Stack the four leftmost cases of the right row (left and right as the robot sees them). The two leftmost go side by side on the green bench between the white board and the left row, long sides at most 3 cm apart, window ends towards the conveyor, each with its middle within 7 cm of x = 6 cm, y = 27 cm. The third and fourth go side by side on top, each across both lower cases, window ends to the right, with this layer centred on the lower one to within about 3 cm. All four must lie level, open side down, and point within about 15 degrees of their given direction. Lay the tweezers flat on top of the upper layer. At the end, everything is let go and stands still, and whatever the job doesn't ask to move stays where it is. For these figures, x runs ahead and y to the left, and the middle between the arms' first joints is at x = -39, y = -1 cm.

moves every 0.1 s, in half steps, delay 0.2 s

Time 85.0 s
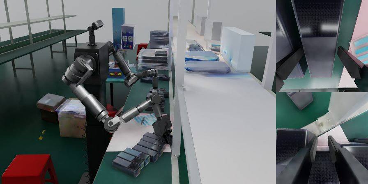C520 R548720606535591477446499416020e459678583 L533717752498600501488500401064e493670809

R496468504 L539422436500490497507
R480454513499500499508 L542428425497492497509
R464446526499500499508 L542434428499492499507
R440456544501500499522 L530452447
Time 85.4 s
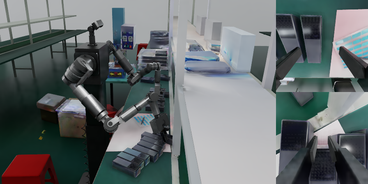C520 R544716608534591477447499416023e459678583 L539703744499600500493500400073e499663801

R419464556501500499520 L521464461499496499500
R408472563500498500524 L509482481
R408474566500498500520 L503494494
R414492560500498500509e471528546
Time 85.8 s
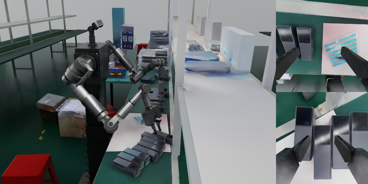C520 R530707617534591477446499416055e458680586 L545694734499600500497500400077e505655791

R423508558501498499505e462532544
R440518544
R461518528 Le508490512
R480512513 Le508490512
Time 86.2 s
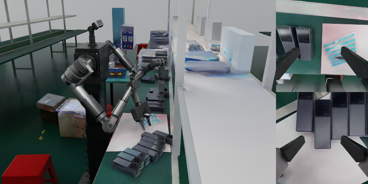C520 R513705629535591477446499416072e453685594 L545694734499600500497500400077e505655790

R493504504 L501500504
hold
hold
hold
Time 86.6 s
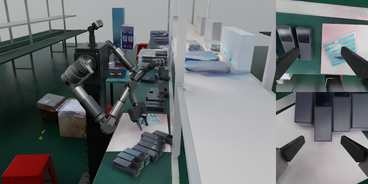C520 R509708631534591478447499415072e450687595 L545694734499600500497500400077e506654791

R501514499
R502530496500502500500
R499542496
R499546496499504501500
R496546496
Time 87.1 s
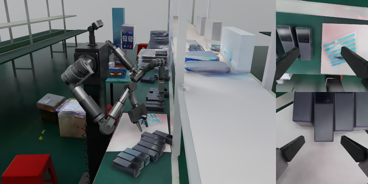C520 R509711631535591478446500416072e448688595 L544694734499600500498500400077e506654792

R496546498
R499538496
R503530492
R503516494500500500469
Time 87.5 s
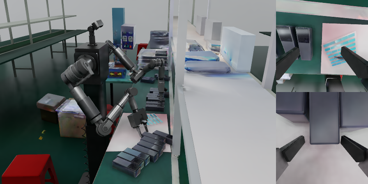C520 R509720631534591477445499416072e443690594 L544694734499600500498500400077e506654792

R500504497500500500469
R500500500500500500487
R500500500500500500488
R499500499500500500488
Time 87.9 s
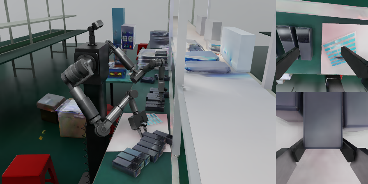C520 R510723630534591477445499416053e441691593 L544694734499600500498500400077e506654792

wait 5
R500482500
R500466500
R504448502
R503434503
R505436506
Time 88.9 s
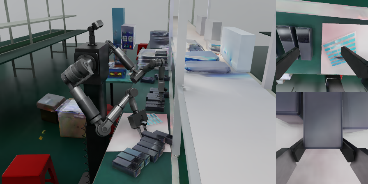C520 R509718629533591476444498417053e444689593 L544694734499600500498500400077e506654792

R508442512 Le508490509
R514464542501490499490 Le507490510
R520484572501482499490 L504498504
R522498597500478500490
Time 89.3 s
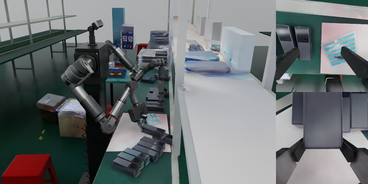C520 R510707631534591477445499416053e451686597 L544694733499600499498499400077e506653792

R524504614500474500490e516494576
R524506620500474500490e513492578
R521506620500474500490
R522506618500474500490 L499500482
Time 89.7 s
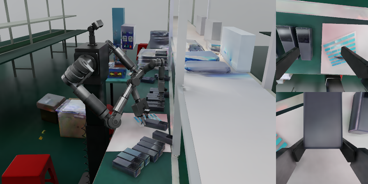C520 R515707652537591483460499408053e456684609 L545694734499600500498500400077e507653792

R522506618500474500490 L497500462
R522506618500474500490 L494500429
R522504618500474500490 L494500405
R520504610500476500490 L493502392
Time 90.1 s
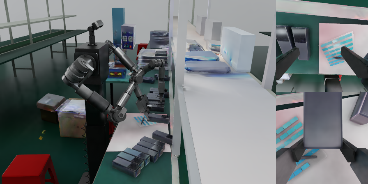C520 R521709676540591490478499402053e460680623 L544694728499600500498500400077e507651788

R519502600500478500490 L491504391
R513500573500484500490 L492524423
R508500550500488500490 L493544452
R503500527500494500490e517484503 L495554480e493506493
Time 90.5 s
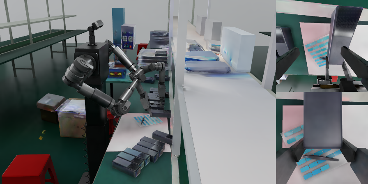C520 R525711697541591497495499400053e463675635 L543696707499600499498499400077e506646773

R501498507e517488492 L496554496e496514504
R504496499 L500550503
L499544501
L499524501
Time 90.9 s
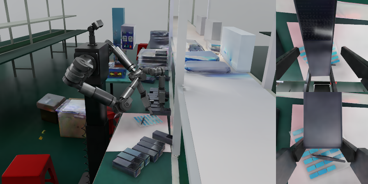C520 R526710703541591499499499400053e465672637 L544707702500600499498499400077e504647769

L497506503
hold
hold
hold
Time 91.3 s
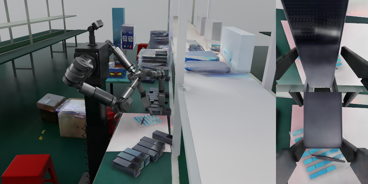C520 R526710703541591499499499400053e465672637 L543710703500600499498499400077e503648770

L500502500500500500485
L500502503500500500485
L500500503500500500473
L500500500500500500476
L500500500500500500488
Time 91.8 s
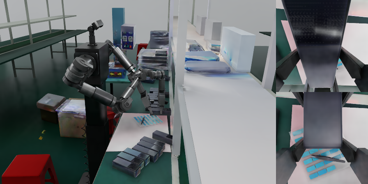C520 R526710703541591499499499400053e465672637 L543710703500600499498499400059e503648770

L500500500500500500488
L500500500500500500488
R499500499500500500520
R497500500500500500520
R482500501500500500507
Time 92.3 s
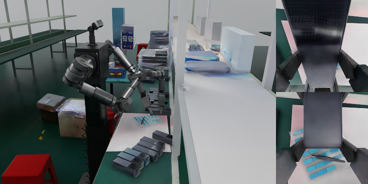C520 R526710703541591499499499400060e465672637 L543710703500600499498499400053e503648770

R465500500e498506489
R454500486500502500500e495514477
R453498467500504500500
R473494430500512500500 L501496510500510500490
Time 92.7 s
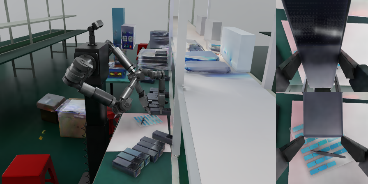C520 R521710703541591499499499400073e465673635 L543710703500600499498499400053e504648770

R494492396500518500500 L501494521500520500490
R510492384500520500500 L501492543500532500490
R516494382500522500500 L501490557500544500490
R523496383500530500500 L506490568501550499490
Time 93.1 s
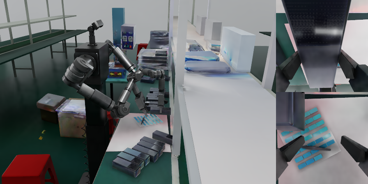C520 R516709686541591495489499401073e463677625 L543709706500600499486499401053e504649774

R527498382500536500500 L506492574501554499490e502522561
R530498385500536500500 L506494577500556500490e496526561
R533498385500536500500 L500500571499554501490
R531498395499532499500 L504502575500554500490
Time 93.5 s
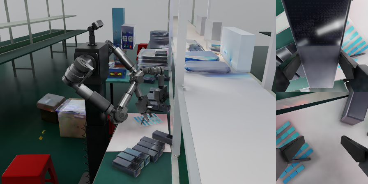C520 R521708662538591486467499406073e463679612 L544707720500600500446500416053e506651787

R528500403499530499500 L507502578501554499490
R520500430500522500500 L506500579501554499490e488520560
R513500452500514500500 L506500579501554499490e484524556
R505500476500506500500 L500504571499552501490
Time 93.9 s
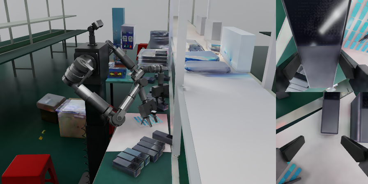C520 R527707642535591477446500416073e463679603 L544706736500600500415500447053e507653801

R502500493 L503502577500554500490
L504502575501550499490
L504502572501546499490e485506552
L504500554503534500490e483514532
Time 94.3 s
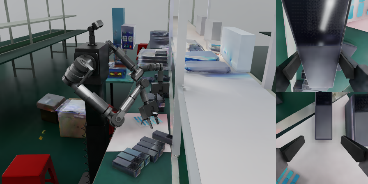C520 R528707637534591476442500418073e463679601 L544707751500600500401499488053e505655814

L499504531501520501490
L499502514500510500490
L501500507
hold
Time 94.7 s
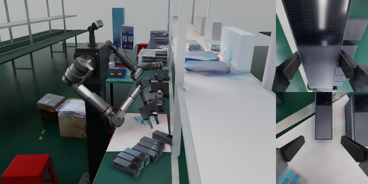C520 R528707637534591476442500418073e463679601 L545707760500600501401500511053e503655822

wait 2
R505514493 L500512500
R510528488 L500526500
R509540486 L499528501
R509546486 L499524501e485524492
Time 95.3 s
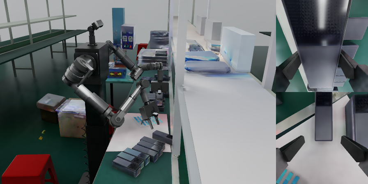C520 R529709636534591476442500419073e462679600 L545708760500600500401500511053e503656822

R505546490 L499512501499500501514e488522490
R500544494 L496504496499500501511
R497540497
R499536499
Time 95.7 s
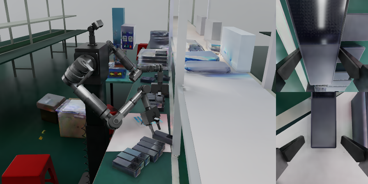C520 R531717634534591476442500418073e459682598 L545712761500600500401500511063e501659822

R499520499499500501468
R497506500499500501468
R499500501500500500487
R500500500500500500488
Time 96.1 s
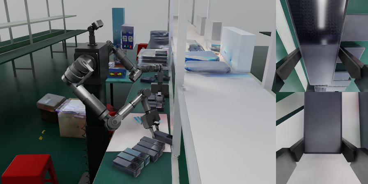C520 R531723634534591476442499418053e457683598 L545712760500600500401500511064e501659821

R500500500500500500488
R500500500500500500488
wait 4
R503486509 L500484500
R506470516 L500466500
R512460533 L500442492
R511454544501496499490 L503426483499496499500
R504466572501484499490 L504446466499474499500
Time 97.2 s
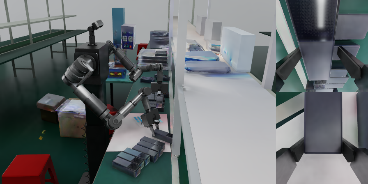C520 R531720636533591475442498418053e459682600 L544708761498600501401498511064e501658820

R498482595501474499490 L502472452499454499500
R492490611500470500490 L498486436499450499504e499516425
R490490616500470500490 L498492431499448501500e496516416
R490490619500468500490 L494494426497448503500
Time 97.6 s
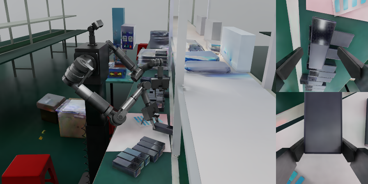C520 R532714651536591480453499412053e463679609 L545698753500600501401500486065e504656812

R490490619500468500490 L496494428499450501500
R488488620500470500490e503486568 L496494428500450500500
R488488620501470499490e503482568 L496492428499448499500
R487490613503470500490 L496492428497448500507
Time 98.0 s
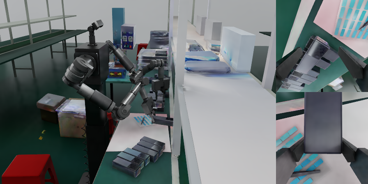C520 R530713676539591488475499403053e466676621 L545697739500600500415500447067e504657795

R489492600500472500490 L494494429499448501507
R493492572500482500490 L494492429499448501500e502476443
R494494549500488500490 L494492429499448501500e506470451
R496496525500494500490 L500490435501448499500
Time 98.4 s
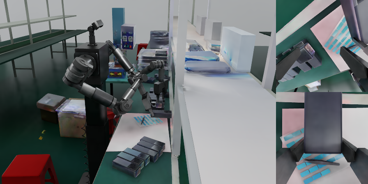C520 R528711698541591497495499400053e467673633 L544696725499600500445499416074e502656780

R498498507 L498492433500448500500
L497496438499454501506e503470459
L495500447500460500506e508468473
L500524465501480499500
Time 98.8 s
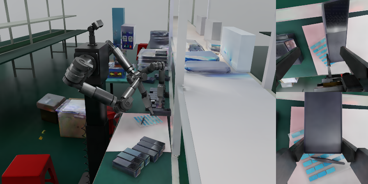C520 R528711702541591499499499400053e467671636 L543695711499600499484499401076e501652769

L497546467
Re510494493 L496552484e504500507
Re510494493 L497552497e508504520
L505548509
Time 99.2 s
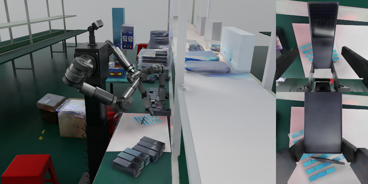C520 R528711703541591499499500400053e467671636 L543701703500600499497499400080e501649766

L500542506
L497524503
L499508501
hold
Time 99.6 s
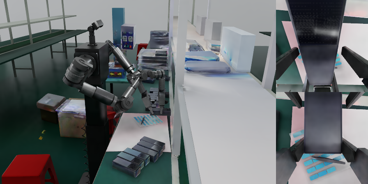C520 R528710703541591499499500400053e468670635 L543709703500600499497499400080e501650768

hold
hold
L500500500500500500482
L500500500500500500482
L500500500500500500495
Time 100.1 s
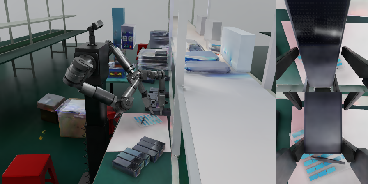C520 R528710703541591499499499400053e468670635 L543710703500600499497499400074e501650768

hold
hold
hold
L500500500500500500477
L500500500500500500477
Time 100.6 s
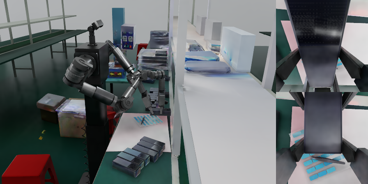C520 R528710703541591499499499400053e468670635 L543710703500600499497499400064e501650768

L500500500500500500488
L500500500500500500488
L500500500500500500488
R499500501500500500520
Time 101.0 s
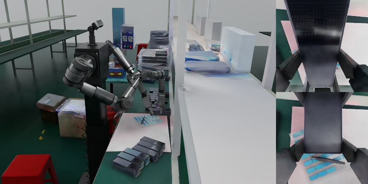C520 R528710703541591499499499400053e468670635 L543710703500600499497499400053e501650768

R497500500500500500520
R479500501500500500507
R460500501
R447500490 Le510490507
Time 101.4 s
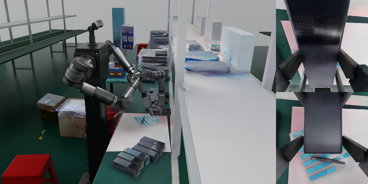C520 R527710703541591499499500400072e468671635 L543710703500600499497499400053e501650768

R439500475 Le511490509
R464496432 L505490514501510499490
R491492394 L501480521500518500490
R499490375 L499468540500532500490
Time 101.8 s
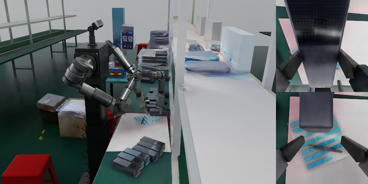C520 R516710698541591499499500400072e464675630 L543711703499600500495500400053e502650770

R493488372 L498458557500546500490
R486484374 L495462568500550500490
R482482375 L492470573500554500490
R480482382 L484482574500556500490
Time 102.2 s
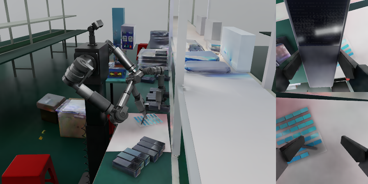C520 R514707674541591499500500400072e463679611 L542703713499600500467499406053e505650778

R480482390 L479492577500554500490e496526572
R485486419 L476500580500554500490e486534567
R491492443 L469506575499554501490
R495498472 L467506577500556500490
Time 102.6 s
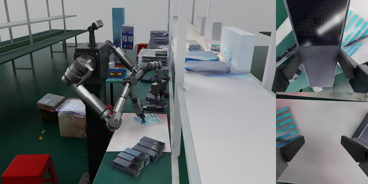C520 R510702651541591499499500400072e459681593 L539698728500600500429500429053e507652794

R497500491e492506500 L470506582503556500490
L469504581503554500490e480522570
L469504581501554501490e474524566
L466506570500552503490
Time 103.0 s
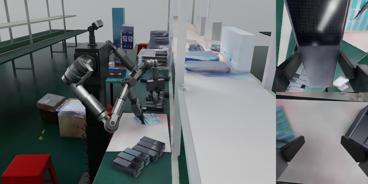C520 R509702646541591499499499400072e457681588 L534698745501600500406501466053e505655810

L471504568501548501490
L477504554501534501490
L483504538501522501490e483510529
L487504518501512501490e487514507
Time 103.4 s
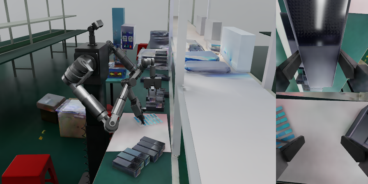C520 R509702646541591499499499400072e457681588 L529698759501600500400501504053e501658823

L489504500
L493502498
L493502498
L493502498
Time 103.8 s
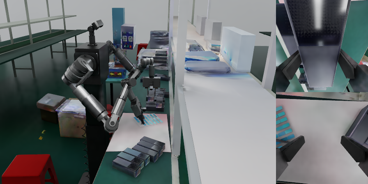C520 R509702646541591499499499400072e457682588 L527699763501600500401501511053e499660826

L493502498
L496500498
hold
hold
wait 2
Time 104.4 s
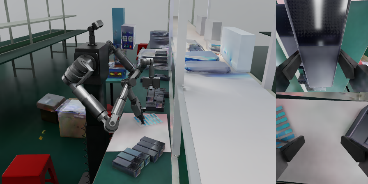C520 R509702646541591499499499400072e457682588 L526699762500600500401500511053e499660826

L500514500
L500526500
L499540501
L499552501e472536496
L497544503e472536490
L494534497
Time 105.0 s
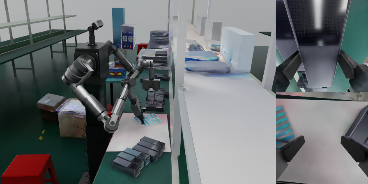C520 R509702646541591499499499400072e457682588 L527705762501600500401501511053e497662827

L496524498
L497520500
L499512501499500501514
L499504501500500503511e493510493
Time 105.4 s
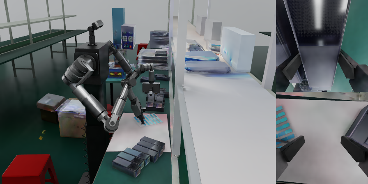C520 R509702646541591499499499400072e457682588 L527711762500600500401500511053e493667826

Le496508490
L499500496
hold
hold
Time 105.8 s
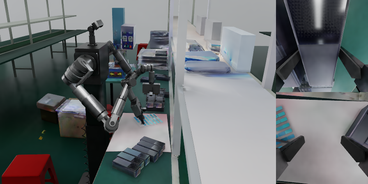C520 R509702646541591499499499400072e457682588 L527712762499600500401499511064e492668825

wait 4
L500482500
L500462500
L498444480
L494434464500502497500
L484460424499506499492e518500423
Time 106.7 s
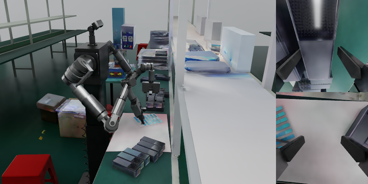C520 R509702646541591499499499400072e457682588 L525708762498600501401498511064e493667823

L477488393499508499492e508512397
L469500379497508500491
L468504380497508500493
L468512383500508500491
